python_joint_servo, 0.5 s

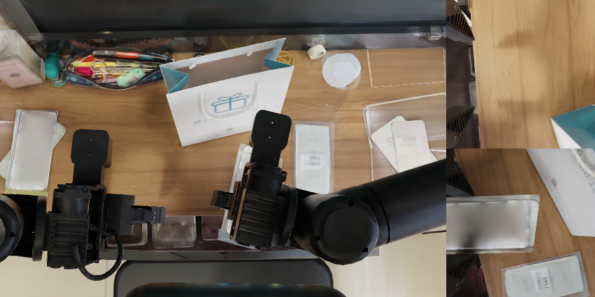R joints -63 -39 102 -141 -134 -30 -89, 228 -46 49, 8 3 -100, -21 -98 -5, 80. L joints 69 115 35 -153 139 -3 67, 220 164 50, 9 -1 -100, -6 -100 1, 89. Camera 152 -2 855, 22 0 -98, 0 -100 0
right.servo_j([-1.107, -0.678, 1.772, -2.465, -2.335, -0.516, -1.557])
right.gripper.move(0.080)
left.servo_j([1.213, 2.015, 0.607, -2.670, 2.424, -0.054, 1.162])
left.gripper.move(0.089)

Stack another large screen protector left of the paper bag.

right.servo_j([-1.234, -0.078, 1.843, -2.081, -2.503, -0.601, -1.547])
right.gripper.move(0.074)
left.servo_j([0.879, 1.699, 0.528, -2.190, 2.462, 0.743, 0.962])
left.gripper.move(0.090)
